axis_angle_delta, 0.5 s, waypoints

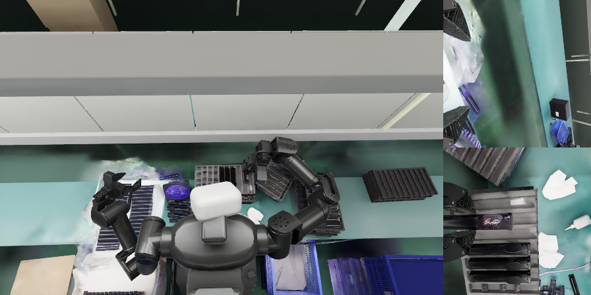R 380 -177 269, 0 20 -98, 5 98 20, 24. L 376 442 245, 75 -31 -58, -37 -93 1, 92. Camera -91 -12 1440, 47 -2 -88, -2 -100 1

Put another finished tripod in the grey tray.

right position: -2.1 3.8 -2.1; rotation: -0.01 0.02 1.00 2.5; gripper: 1.3
